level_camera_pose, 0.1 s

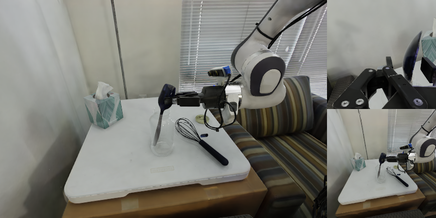R 10 229 462, -100 3 3, 3 29 96, 49. Camera 434, -1 50 87, 100 2 0
R503557366400503503503529596049

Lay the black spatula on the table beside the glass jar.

R502558366400503503504528596008
